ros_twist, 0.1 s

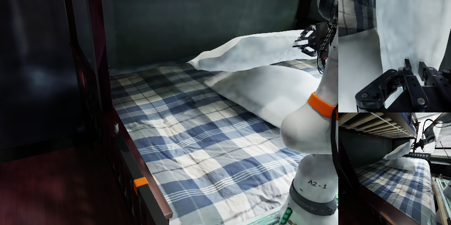R 520 -400 480, 90 20 -38, 39 -4 92, 18. Camera -380 644 856, 78 -37 -50, -43 -90 0

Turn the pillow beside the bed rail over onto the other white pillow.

twist: {linear: {x: 0.019, y: -0.099, z: -0.109}, angular: {x: -0.11, y: -0.34, z: -0.04}}
gripper: {position: 0.000}
